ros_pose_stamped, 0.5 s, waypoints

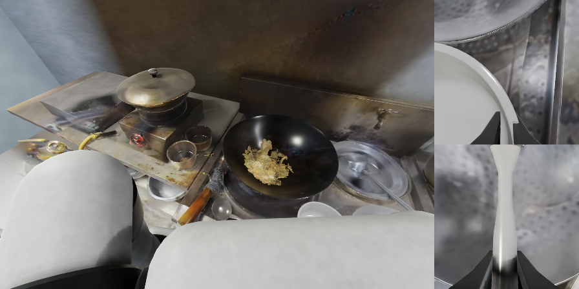R 50 -489 131, 49 -1 -87, 6 -100 5, 16. L 157 -259 114, -12 -67 -74, -94 31 -12, 7. Base. Camera 65 55 678, 68 0 -73, -3 -100 -3
right_pose: {position: {x: 0.0499, y: -0.4889, z: 0.1305}, orientation: {x: 0.967, y: 0.033, z: 0.252, w: 0.016}}
right_gripper: {position: 0.0155}
left_pose: {position: {x: 0.1568, y: -0.2587, z: 0.1144}, orientation: {x: 0.531, y: -0.765, z: 0.256, w: 0.259}}
left_gripper: {position: 0.0075}
base: {forward: 0.0000, left: 0.0000, turn_left: 0.000}

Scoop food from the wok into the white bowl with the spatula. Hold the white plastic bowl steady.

right_pose: {position: {x: 0.0745, y: -0.4841, z: 0.1438}, orientation: {x: 0.966, y: 0.042, z: 0.255, w: -0.007}}
right_gripper: {position: 0.0000}
left_pose: {position: {x: 0.1510, y: -0.2091, z: 0.1246}, orientation: {x: 0.483, y: -0.803, z: 0.229, w: 0.262}}
left_gripper: {position: 0.0000}
base: {forward: -0.0001, left: -0.0001, turn_left: -0.001}
